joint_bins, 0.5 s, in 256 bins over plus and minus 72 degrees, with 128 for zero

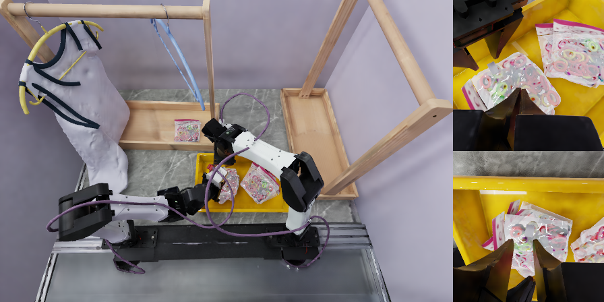R joints 44 105 84 -54 9 45, 269 -38 98, 29 8 -95, -1 -100 -9, 25. L joints -73 86 32 32 -29 -14, 192 -42 104, 71 -62 -33, -65 -76 5, 2. Camera -123 -39 936, 47 -2 -88, -1 -100 1

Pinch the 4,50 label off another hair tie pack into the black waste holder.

128 130 129 127 129 128 75 128 128 128 129 128 128 4
